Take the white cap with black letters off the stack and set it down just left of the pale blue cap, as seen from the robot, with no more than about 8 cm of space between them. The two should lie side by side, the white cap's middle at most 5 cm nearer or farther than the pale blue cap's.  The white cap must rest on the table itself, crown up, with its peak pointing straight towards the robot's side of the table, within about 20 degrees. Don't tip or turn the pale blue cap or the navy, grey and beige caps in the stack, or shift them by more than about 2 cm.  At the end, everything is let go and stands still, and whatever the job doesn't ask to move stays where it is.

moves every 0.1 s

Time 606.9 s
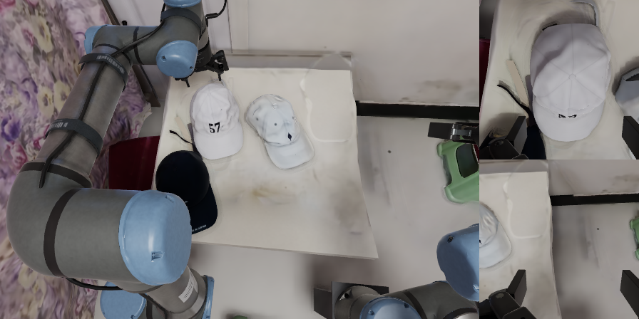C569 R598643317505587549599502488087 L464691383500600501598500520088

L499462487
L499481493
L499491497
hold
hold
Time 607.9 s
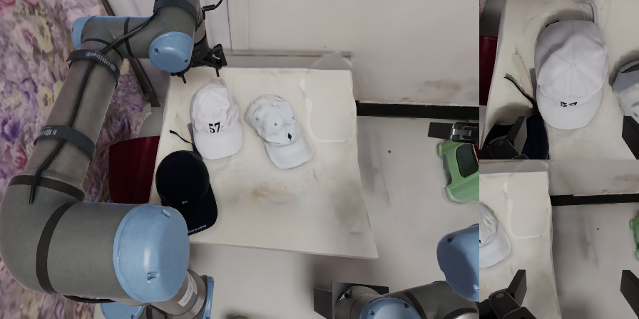C569 R598643317505587549599502488087 L463684380500600501598500520088

hold
hold
hold
hold
hold
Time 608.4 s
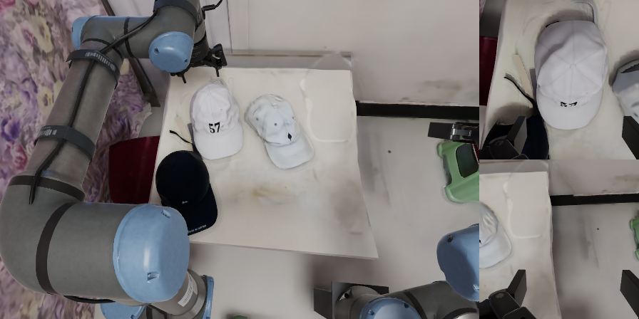C569 R598643317505587549599502488087 L463683380500600501598500520088

done
